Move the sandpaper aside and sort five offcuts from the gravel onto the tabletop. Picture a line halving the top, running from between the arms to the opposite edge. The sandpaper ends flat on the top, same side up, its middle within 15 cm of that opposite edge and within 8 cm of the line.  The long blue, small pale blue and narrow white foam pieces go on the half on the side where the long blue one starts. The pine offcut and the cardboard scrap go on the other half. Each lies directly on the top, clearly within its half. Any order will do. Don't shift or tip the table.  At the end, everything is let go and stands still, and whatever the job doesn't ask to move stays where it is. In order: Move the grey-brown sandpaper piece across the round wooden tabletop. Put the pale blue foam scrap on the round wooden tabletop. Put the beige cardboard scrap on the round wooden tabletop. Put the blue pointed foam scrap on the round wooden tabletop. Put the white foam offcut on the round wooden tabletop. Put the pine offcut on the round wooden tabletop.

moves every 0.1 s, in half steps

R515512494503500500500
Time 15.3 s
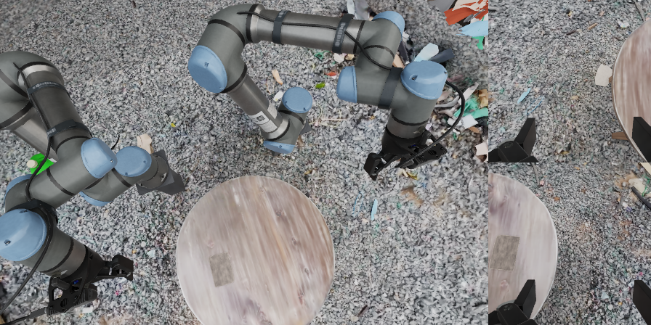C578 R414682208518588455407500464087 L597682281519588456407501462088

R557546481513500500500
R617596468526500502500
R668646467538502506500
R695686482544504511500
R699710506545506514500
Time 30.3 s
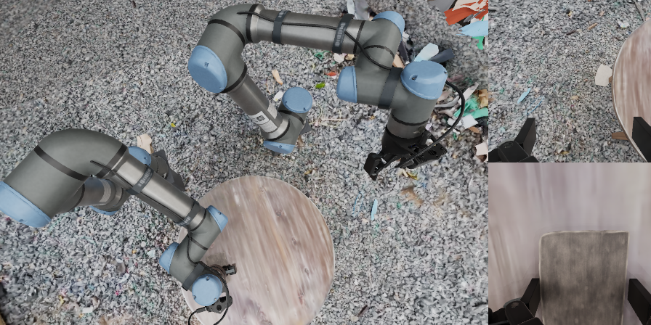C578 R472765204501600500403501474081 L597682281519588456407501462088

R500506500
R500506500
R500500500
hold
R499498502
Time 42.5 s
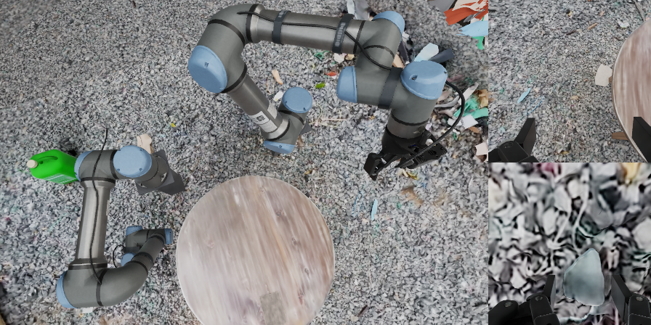C578 R366895205500600500471500596053 L597682281519588456407501462088

R500502500500500500460
R500502500500500500460
R500500500500500500462
R500500500500500500466
R500500500500500500466
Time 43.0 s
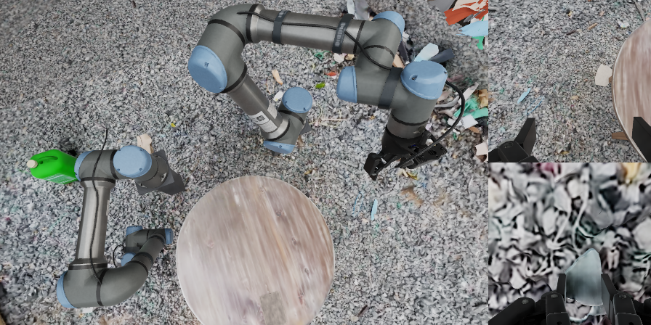C578 R366895205500600500471500596034 L597682281519588456407501462088

R500500500500500500466
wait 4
R500484500
R500468500
R501432498
R500408497
R500428497
R500466497
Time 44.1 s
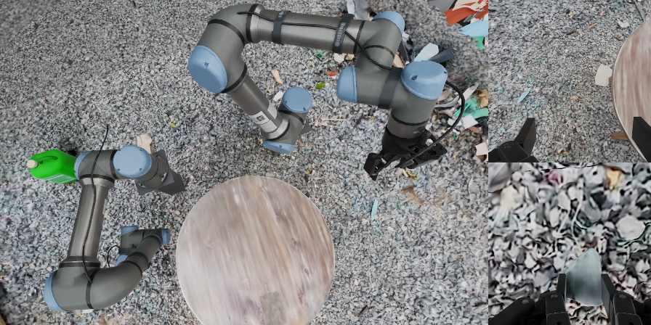C578 R366882205500600500471500596034 L597682281519588456407501462088

hold
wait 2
R500494493
R504480478500498500490
R510456457498496499490
R517430438498492499490
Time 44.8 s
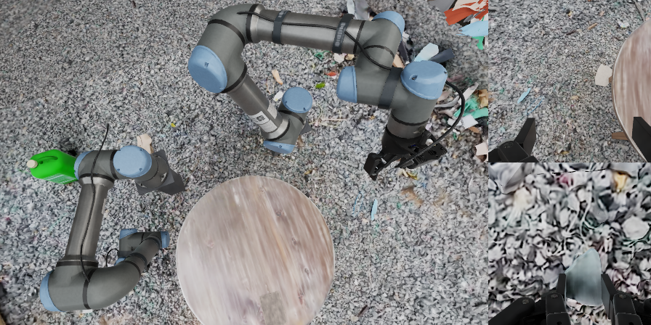C578 R367877201500600500470500595034 L597682281519588456407501462088

R524404423498492499490
R529380416500490500490
R534356413500488500490
R537334415500486500490
R540314425500486500490
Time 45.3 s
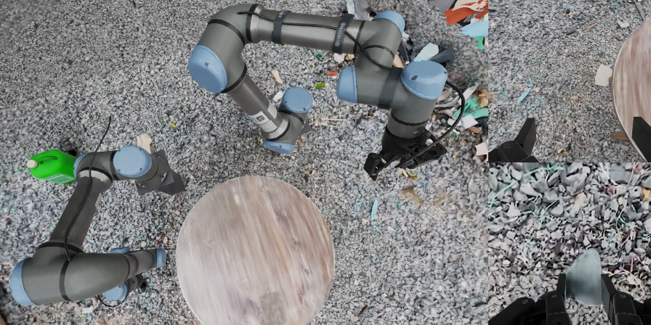C578 R373851184500600500462500593034 L597682281519588456407501462088

R540300440500486500490
R541288459498484499490
R540284480498484499490
R537284501498484499490
R534292521500486500490
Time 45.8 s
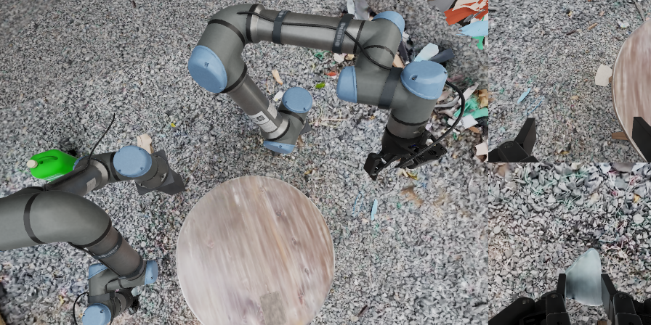C578 R382800177500600500451500587034 L597682281519588456407501462088

R527302541499486502490
R522318554499486502490
R514336564500486500490
R511358568500488500490
R508380566500490500490
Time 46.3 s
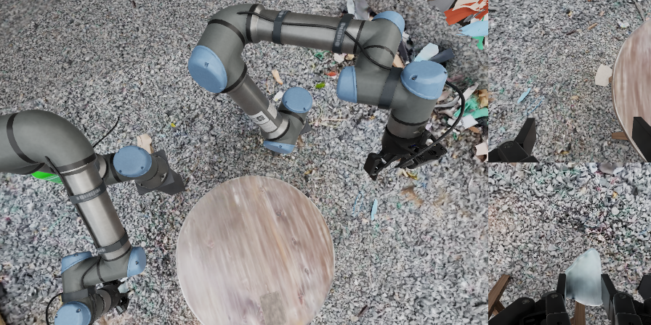C578 R386762190500600500442500582034 L597682281519588456407501462088

R505406556498492499490
R500434546
R501460528
R502482514
R502496504
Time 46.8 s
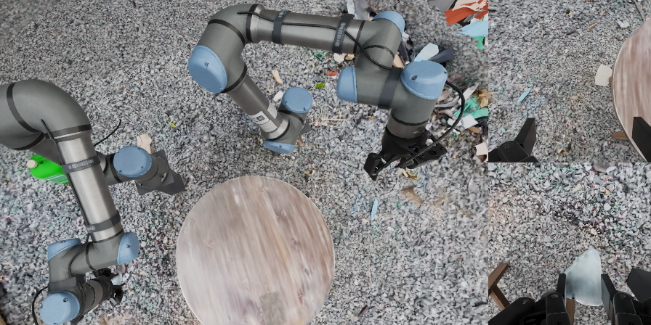C578 R386750197500600500440500580034 L597682281519588456407501462088

hold
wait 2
R512500494500496500490
R543500483500486500490
R593500467500474500490
R647498456500460500490
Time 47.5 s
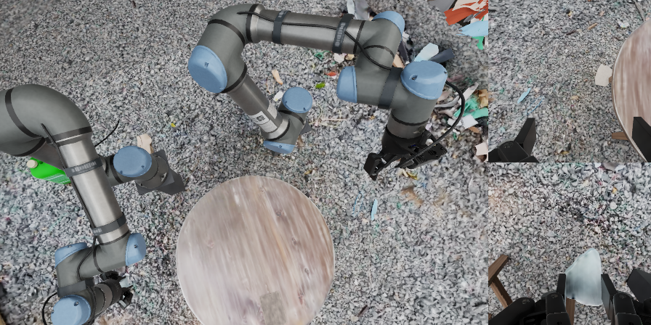C578 R397750194500600500432500574034 L597682281519588456407501462088

R695500455500450500490
R738502468500440500490
R773508491500434500490
R794510523500430500490
R805514558500428500490
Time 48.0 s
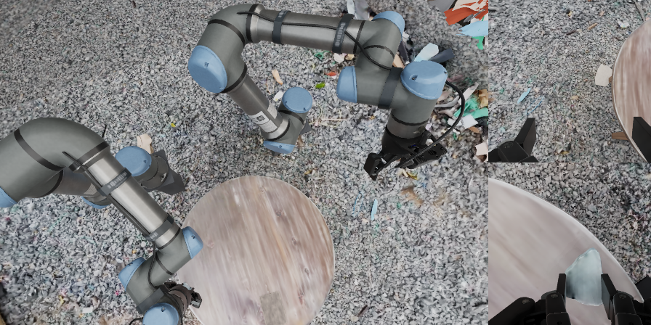C578 R453752192500600500406500533034 L597682281519588456407501462088

R696510549500452500490
R692514571500454500490
R702516598500450500490
R682514591498456499490
R655516600498460499490
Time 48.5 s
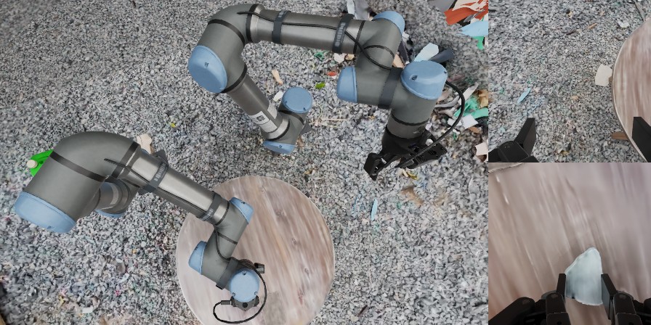C578 R497755211500600500400500497034 L597682281519588456407501462088

R646518611500460500490
R680520650500450500490
R629518621500462500490
R578512579500478500490
R535506534500490500490
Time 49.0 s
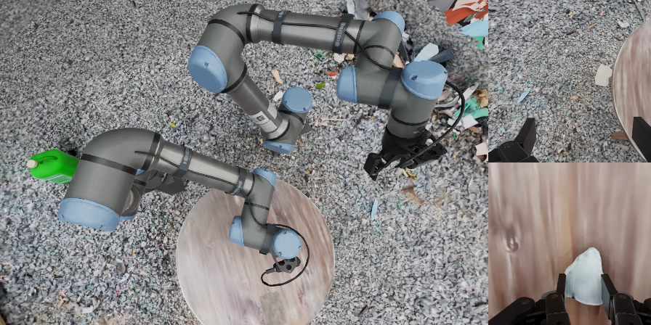C578 R525758235500600500405500470034 L597682281519588456407501462088

R511502508
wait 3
R501508498
R501514498
R500518500
R500516500
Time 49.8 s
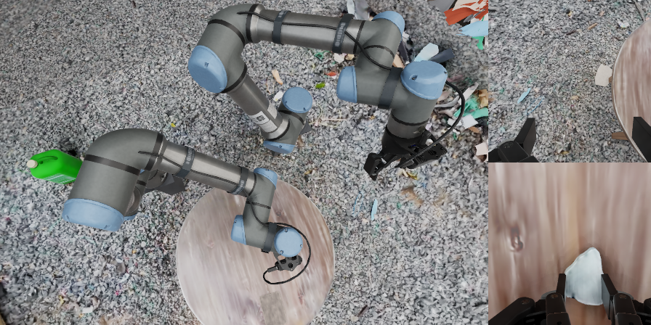C578 R526760235500600500405500469034 L597682281519588456407501462088

R500508500500500500530
R500502500500500500530
R498500499500500500530
R498498499500500500523
R498478499500500500512
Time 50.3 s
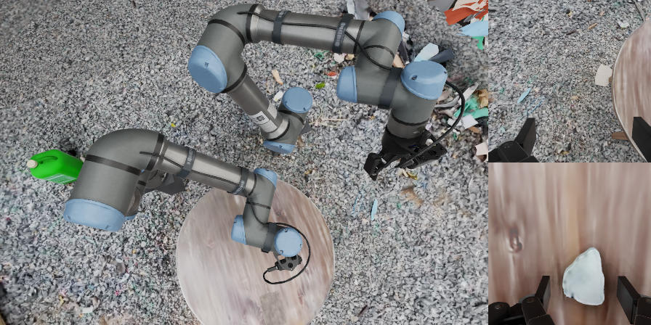C578 R526761235500600500405500469064 L597682281519588456407501462088

R498458499
R501418498500500500524
R501396498500500500524
R503420500500500500523
R500464500498500499510
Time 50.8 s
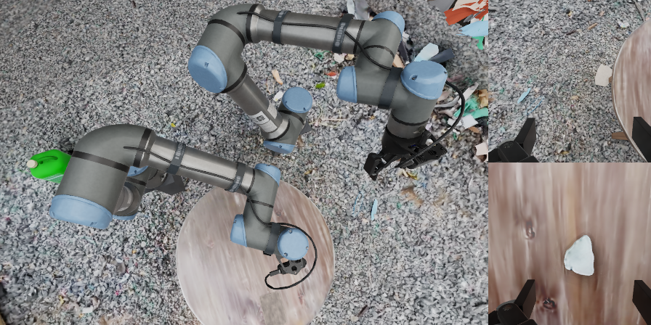C578 R525745235499600500405500469087 L597682281519588456407501462088

hold
hold
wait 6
R496500492500502500500
R479502474502506501500
R454506445503512500500
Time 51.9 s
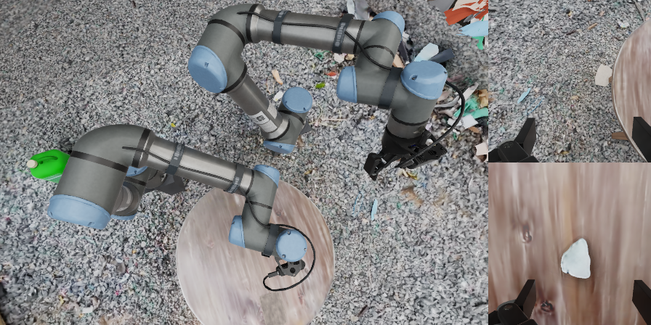C578 R525745234500600500405500470087 L597682281519588456407501462088

R425512417503518500500
R396516396502524501500
R367518381502530501500
R338520372502536501500
R311524369503540500500
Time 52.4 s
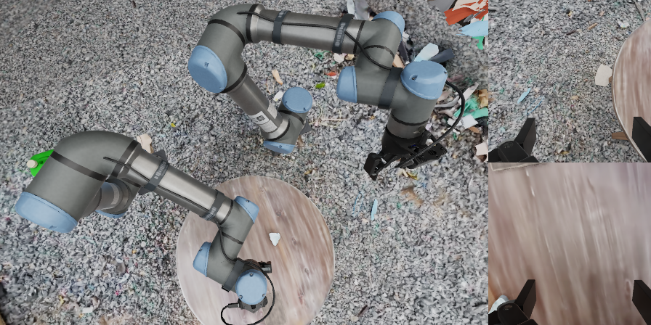C578 R496749208500600501400500493087 L597682281519588456407501462088

R286526378504544501500
R264530391504546501500
R245530412503550500500
R233532435504552498500
R227532463504554498500
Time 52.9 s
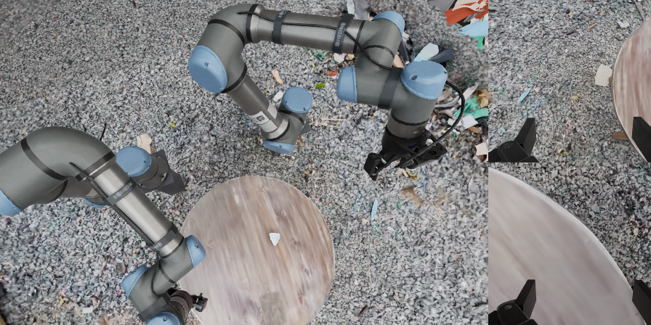C578 R441755187501600504405500530087 L597682281519588456407501462088

R225534492504554498500
R230536521504554498500
R240536548504554498500
R259536573504552498500
R279534593502552497500
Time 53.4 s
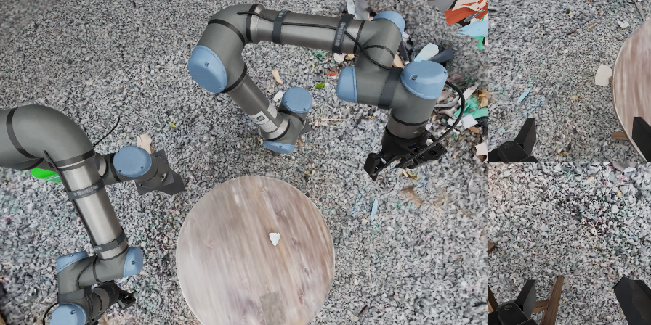C578 R383763195505600506426499567087 L597682281519588456407501462088

R302534608502548497500
R328532618502546497500
R355530621501542498500
R380526618500540497500
R404524610500536497500
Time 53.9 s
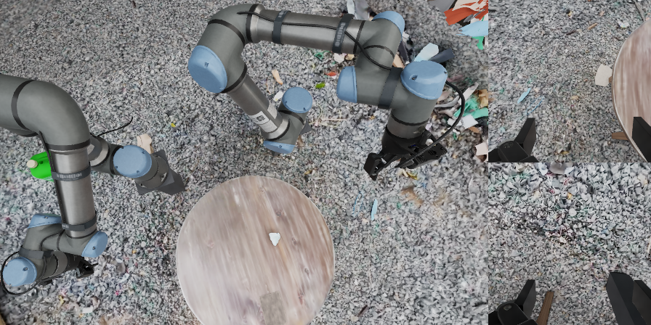C578 R348770221508600504453500588087 L597682281519588456407501462088

R425520599502530497500
R445518582501524498500
R464514561501516498500
R480510540500510500500
R492504517
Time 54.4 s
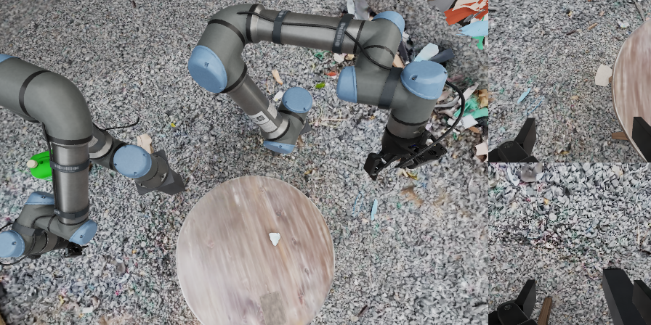C578 R337773235510599504466500594087 L597682281519588456407501462088

R498502506
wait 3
R496504502501502498500
R481512505501508498500
R460526513500516497500
R435542523498524499500
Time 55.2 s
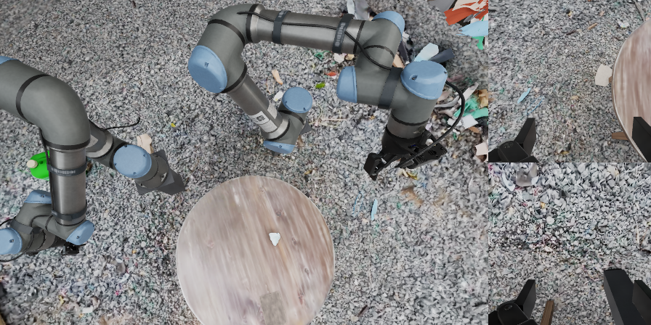C578 R333776237511599503473500596087 L597682281519588456407501462088

R417560537500532497500
R399574554501538498500
R387590575501544496500
R381604600500550497500
R383618627500554497500
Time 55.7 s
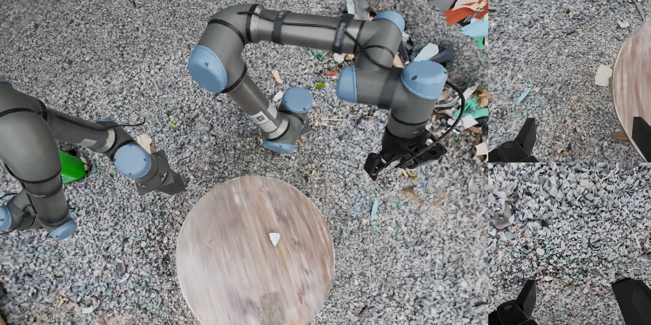C578 R309795253513599499505500600087 L597682281519588456407501462088

R393630654500558497500
R409640679501562496500
R433648700499564494500
R465654715498564496500
R497656722498564496500
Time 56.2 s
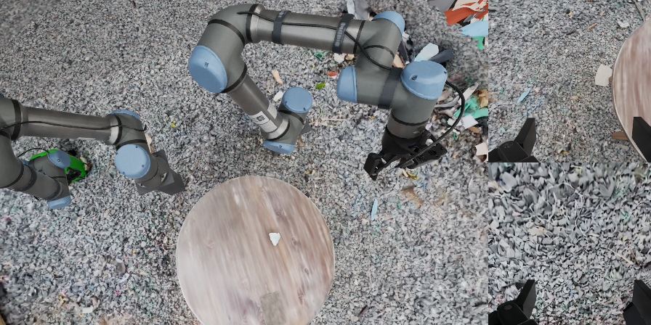C578 R293827296514599492551500586087 L597682281519588456407501462088

R531656720497564498500
R563652711498564496500
R595644693497560498500
R616634668497558498500
R629624641497554498500
